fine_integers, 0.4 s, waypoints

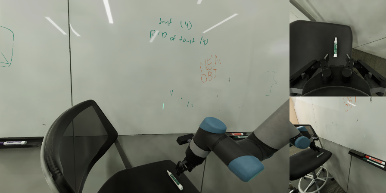R 515 187 -24, 34 4 -94, 14 -99 1, 60. Camera 133 553 399, 92 -35 -16, -35 -94 6
51501,18667,-2418,-30675,-2109,-5472,5984

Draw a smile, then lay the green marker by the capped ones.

56353,20374,-6748,-30753,-1786,-5437,5967
